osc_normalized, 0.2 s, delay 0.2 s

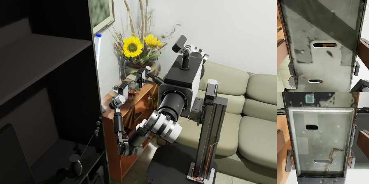R 410 -187 145, 0 100 0, 1 0 100, 74. L 446 -157 144, 0 -100 -5, -1 -5 100, 69. Camera -254 1393 1252, 31 -77 -56, -93 -37 0

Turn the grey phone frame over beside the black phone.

[-0.001, 0.015, 0.000, 0.000, 0.000, 0.000, -1.00, 0.000, 0.000, 0.000, 0.000, 0.000, 0.000, -0.56]
